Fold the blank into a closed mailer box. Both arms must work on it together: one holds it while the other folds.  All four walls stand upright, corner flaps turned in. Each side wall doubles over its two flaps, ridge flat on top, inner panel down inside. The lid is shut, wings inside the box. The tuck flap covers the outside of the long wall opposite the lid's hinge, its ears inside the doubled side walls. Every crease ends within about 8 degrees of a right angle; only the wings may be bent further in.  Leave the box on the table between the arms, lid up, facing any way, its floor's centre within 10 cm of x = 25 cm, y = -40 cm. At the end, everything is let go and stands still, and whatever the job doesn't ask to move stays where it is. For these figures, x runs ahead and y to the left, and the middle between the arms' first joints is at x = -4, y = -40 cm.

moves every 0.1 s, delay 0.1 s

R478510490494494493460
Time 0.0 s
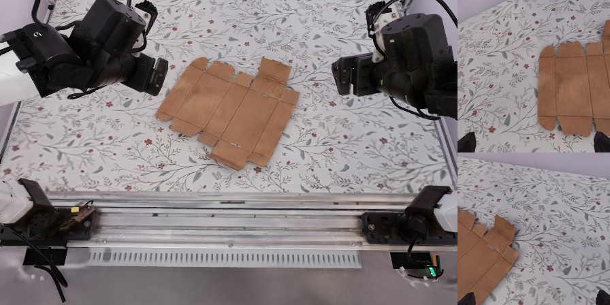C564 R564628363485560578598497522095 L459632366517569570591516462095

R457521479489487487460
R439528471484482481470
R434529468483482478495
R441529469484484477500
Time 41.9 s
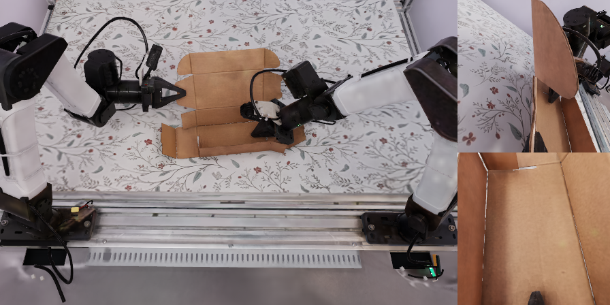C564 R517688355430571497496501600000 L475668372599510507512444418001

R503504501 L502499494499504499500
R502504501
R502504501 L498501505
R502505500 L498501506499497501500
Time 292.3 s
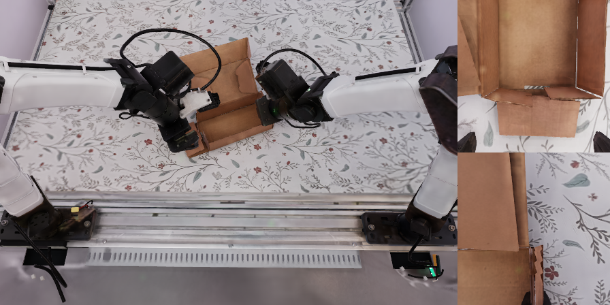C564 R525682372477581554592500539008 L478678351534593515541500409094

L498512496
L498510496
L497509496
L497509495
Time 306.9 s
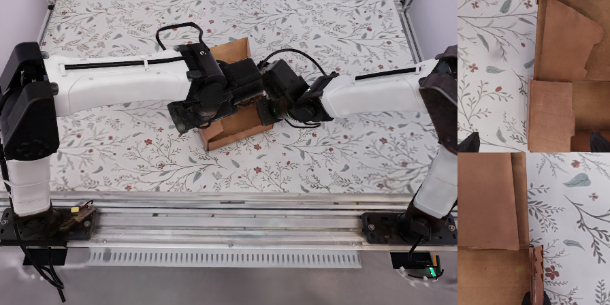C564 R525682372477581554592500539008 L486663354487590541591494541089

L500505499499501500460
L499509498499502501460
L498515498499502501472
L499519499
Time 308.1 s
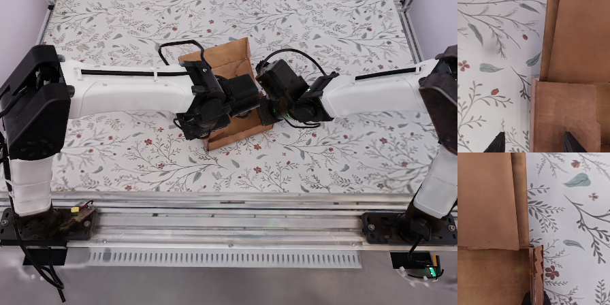C564 R525682372477581554592500539008 L485673354487590541591495541047

L501520500498502503500
L501520500498502503500
L500519499498502503500
L500520499498502503500
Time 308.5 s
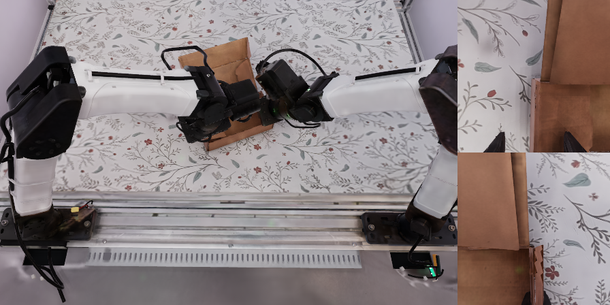C564 R525682372477581554592500539008 L485677354485590540591496541047

L499520499498502503500
L499521499498502504500
L499521499498502504500
L499519499498502503500
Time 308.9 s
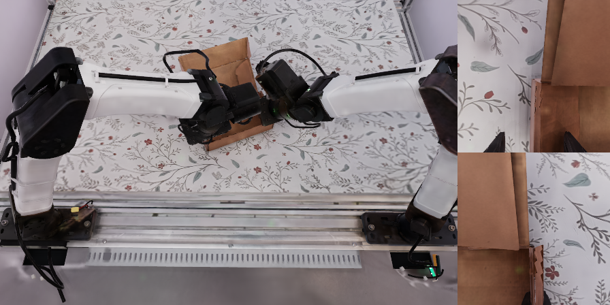C564 R525682372477581554592500539008 L485680354484590540591498541047

L499515499498502503500
L499511499
L499511499
L499511499
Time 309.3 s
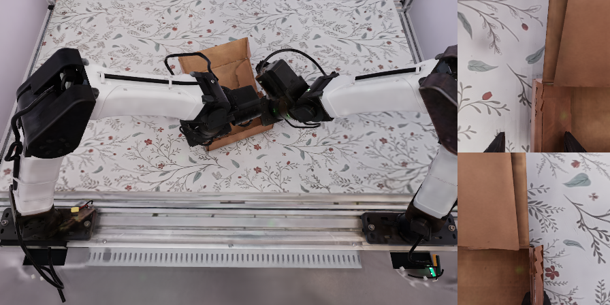C564 R525682372477581554592500539008 L485681354484590539591499541047

L499511499
L499509499
L499506499
L500503499
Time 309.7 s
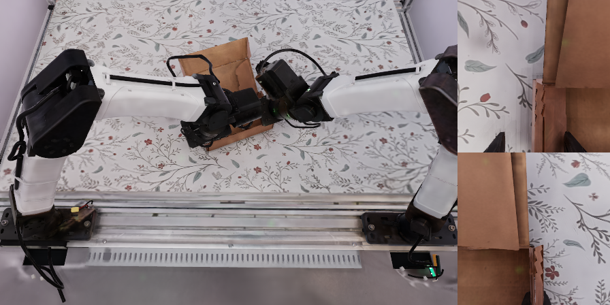C564 R525682372477581554592500539008 L485683354482591539592501540047

hold
hold
hold
L501500500500499499462
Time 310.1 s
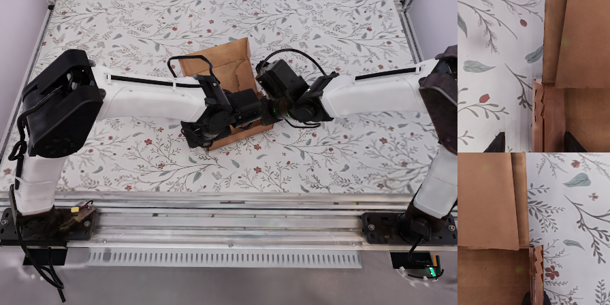C564 R525682372477581554592500539008 L485684354482591539592501539047

L502500500500499499462
L501500500500499499476
hold
hold
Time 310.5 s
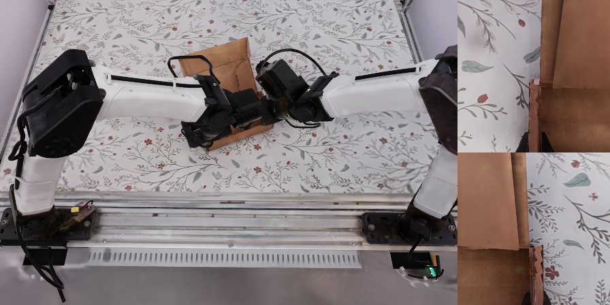C564 R525682372477581554592500539008 L485684354483591539592501539009

hold
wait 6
L501500500500500500522
L501500500500500500522
L501500500500500500515
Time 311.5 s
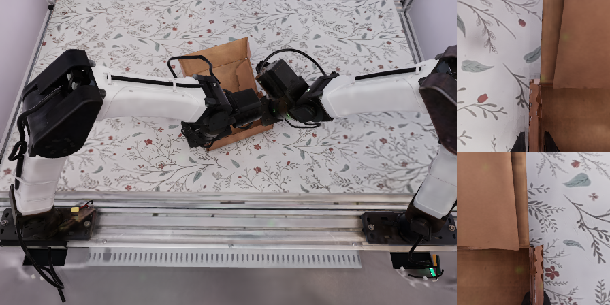C564 R525682372477581554592500539008 L485684354483591539592500540023

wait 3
L502496500
L502493499
L503488497
L503482496
L504476495
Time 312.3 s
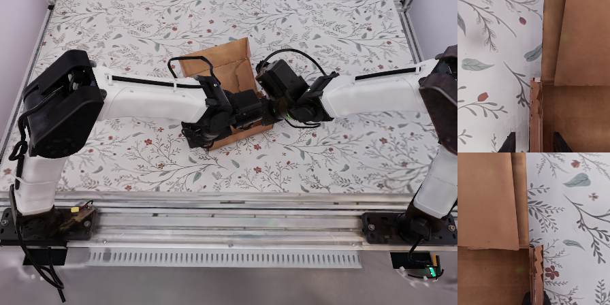C564 R525682372477581554592500539008 L485684354482591539592501540030

L503472495
L502468494
L501464493
L501459492
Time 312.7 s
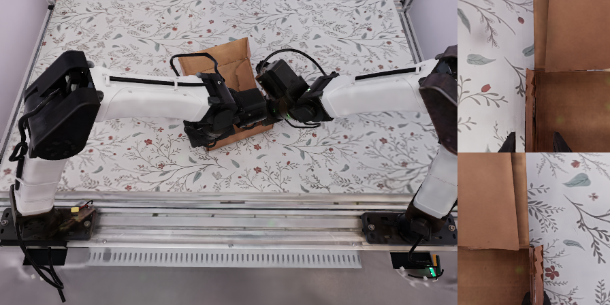C564 R525682372477581554592500539008 L487680352482591538592502539030

L502455491
L498457492506508496500
L494461493510517493500
L490466494515525492500
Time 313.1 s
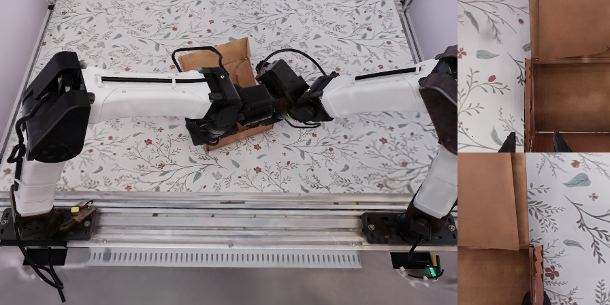C564 R525682372477581554592500539008 L488673349483590539593501537030

L493468499519530490500
L501470505522532489500
L506472507523533488500
L508472508524534488500
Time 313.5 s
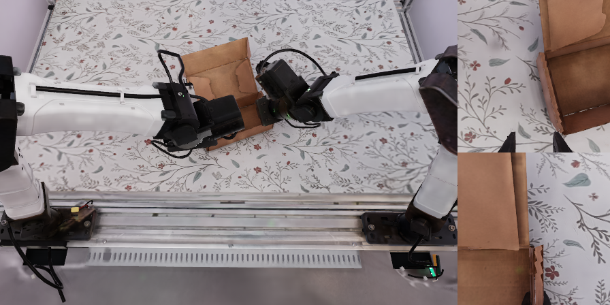C564 R525682372477581554592500539008 L481669345499586551599494512030

L509470507524534488500
L511469507524534487500
L513468507525534486500
L515472507524534486500
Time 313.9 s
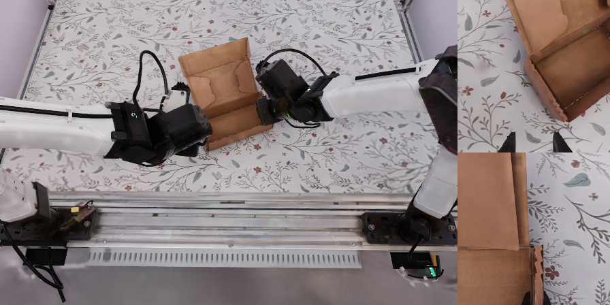C564 R525682372477581554592500539008 L479667344522576560597487480030

L516474506523534486500
L518475507523534485500
L519474507523535485500
L520473505524536484500
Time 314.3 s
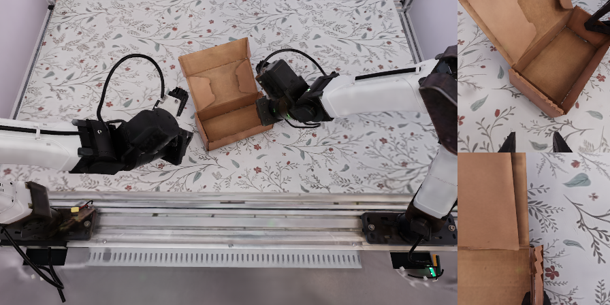C564 R525682372477581554592500539008 L478667344545565561586487450030

L520470503525537483500
L521471502525537482500
L521471500525537482500
L525478501524535482500
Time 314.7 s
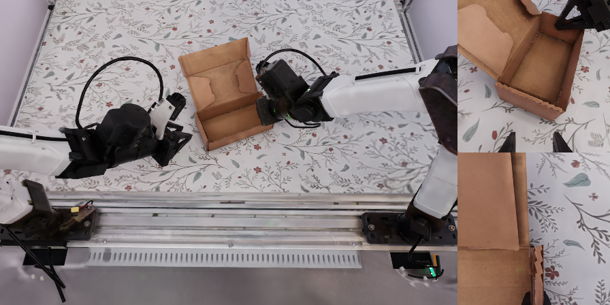C564 R525682372477581554592500539008 L478669345566553553567490426030

L526488500523532484500
L523485498519524486500
L519475497516517487500
L515463499515511486500
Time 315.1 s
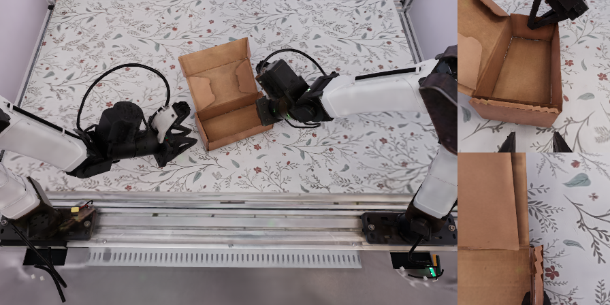C564 R525682372477581554592500539008 L482674346580546539547494412030

L511466501512507488500
L507472502510505491500
L504477502508503493500
L503481502507502494500
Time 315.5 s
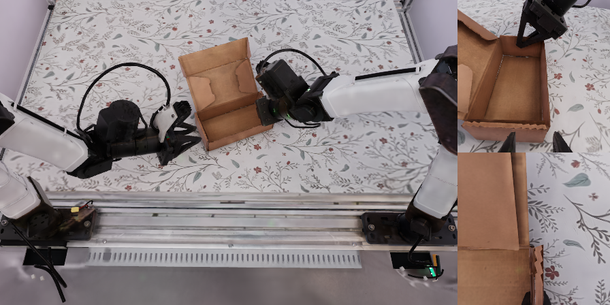C564 R525682372477581554592500539008 L484670345585538537541497409030

L502484502505501495500
L501490501503501497500
L500496501
hold
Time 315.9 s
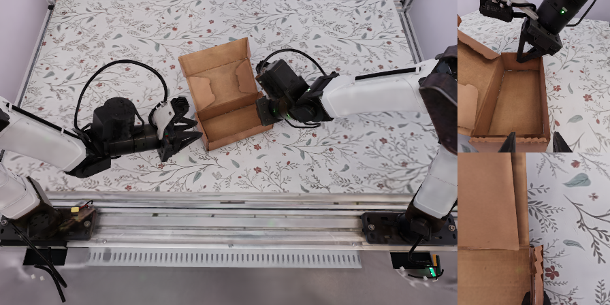C564 R525682372477581554592500539008 L485665346587531537539500408030

L499503500
L499503500
L499503500
L499503500
L499503500
L499503500
L499503500
L499503500
L504504505499499501470
L509505511499499501470
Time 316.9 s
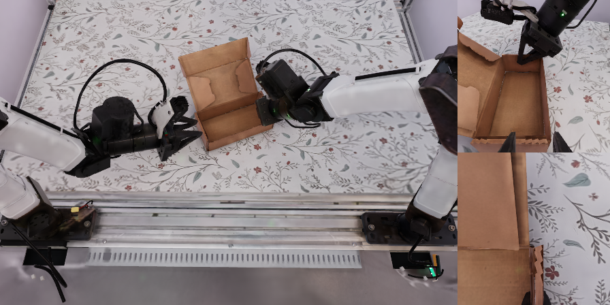C564 R525682372477581554592500539008 L485665346587531537539500408024

L514508513499499500483
L518509514
L517508511
L516506509502499497500
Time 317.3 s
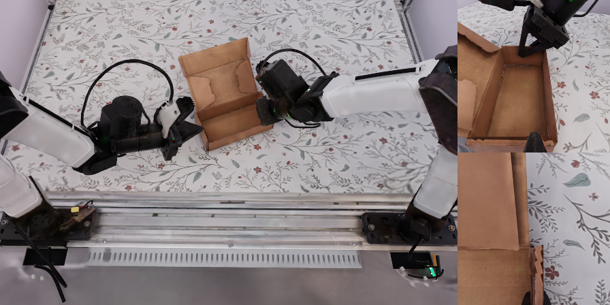C564 R525682372477581554592500539008 L487670348586535537540499408000

L514504507503499496500
L512502507503499496500
L510498506504499495500
L510496506504499495500
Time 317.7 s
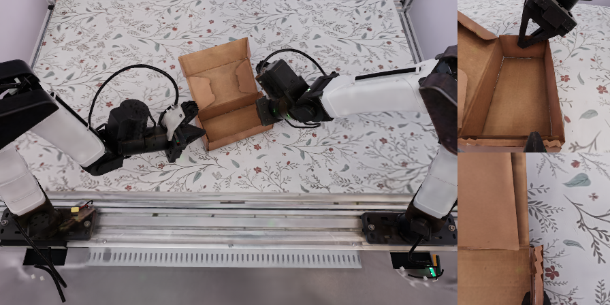C564 R525682372477581554592500539008 L488675349586536537540498408000

L509498505503499496500
L508499505503499497500
L507501504502499497500
L507504503
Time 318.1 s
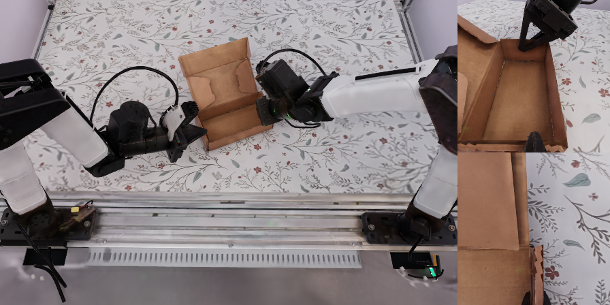C564 R525682372477581554592500539008 L489675350587533537540499408000

L506506503
L505508502
L505508502
L504508501
